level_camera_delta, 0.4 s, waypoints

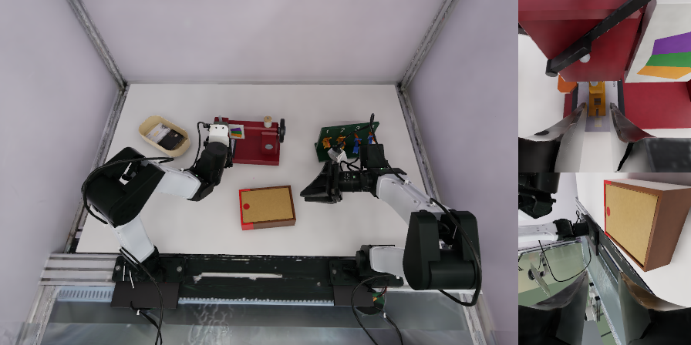R 129 738 336, -91 38 17, 39 92 4, 30. L -131 807 533, 8 35 93, 100 1 -9, 23. Camera 874, -1 88 48, 100 1 0

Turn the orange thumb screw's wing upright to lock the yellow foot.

R500500500500500500501 L496489467502499498499
